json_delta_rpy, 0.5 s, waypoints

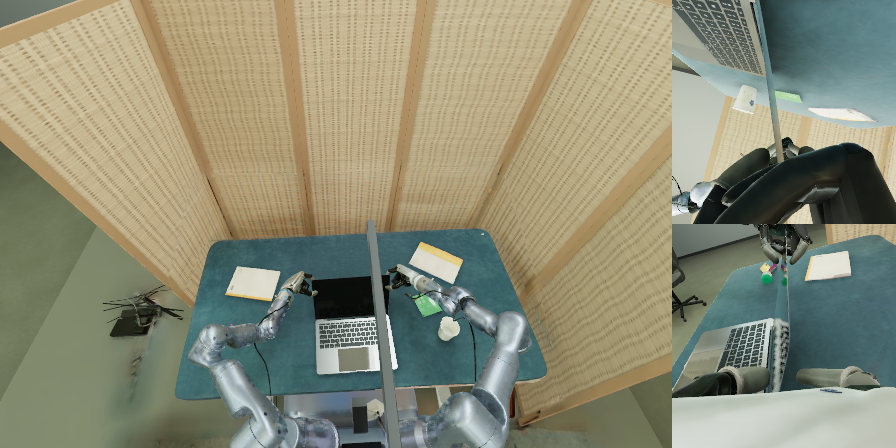R 518 -135 155, -14 90 -41, 97 4 -24, 21, tips -9 97 111, -29 119 143, -33 74 91, -46 78 77, -59 77 63. L 506 139 152, -6 -91 -41, 97 5 -24, 21, tips 4 106 103, 25 125 130, 34 86 85, 42 90 62, 55 91 47. Camera -80 52 1272, 63 0 -78, -3 -100 -2

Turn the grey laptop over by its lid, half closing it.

{"right": {"position": {"x": -0.7, "y": 3.5, "z": 5.7}, "rotation": {"roll": -0.1, "pitch": -1.4, "yaw": 0.0}, "grip": 0.00, "thumb": {"thumb_x": 2.2, "thumb_y": 3.2, "thumb_z": -7.5}, "index": {"index_x": 0.5, "index_y": -9.1, "index_z": -3.0}}, "left": {"position": {"x": 0.2, "y": -2.7, "z": 5.7}, "rotation": {"roll": 0.0, "pitch": -1.4, "yaw": 0.0}, "grip": 0.00, "thumb": {"thumb_x": -1.9, "thumb_y": 3.2, "thumb_z": -8.1}, "index": {"index_x": 1.0, "index_y": -10.0, "index_z": -4.0}}}
